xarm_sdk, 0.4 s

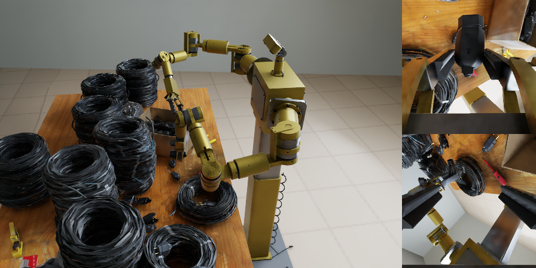R 439 -95 312, -16 76 -62, -43 -62 -65, 91. L 442 117 212, -1 -47 -88, -22 -86 46, 46. Camera 492 1559 1326, -9 -82 -56, -99 11 0
right.set_servo_cartesian([438.9, -94.5, 312.2, -133.9, 25.7, -10.5])
right.set_gripper_position(848)
left.set_servo_cartesian([441.5, 117.4, 211.7, 152.2, -5.5, -11.2])
left.set_gripper_position(433)

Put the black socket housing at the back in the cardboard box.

right.set_servo_cartesian([424.1, -69.4, 329.2, -130.8, 27.0, -8.1])
right.set_gripper_position(846)
left.set_servo_cartesian([422.5, 93.0, 230.7, 149.1, -5.1, -12.9])
left.set_gripper_position(281)
